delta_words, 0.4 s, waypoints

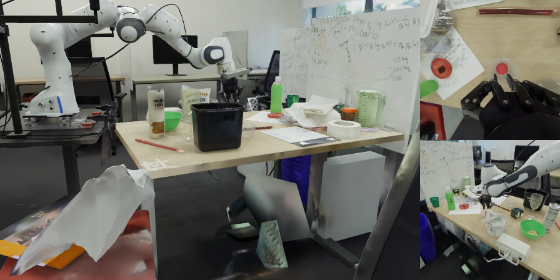R 121 302 1698, 21 98 -7, -88 15 -45, 32. Camera 382, 0 27 96, 100 0 0

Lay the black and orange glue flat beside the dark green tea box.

R left 31 up 107 near 65 tipaway 7 cw 40 tipleft 8 close 7
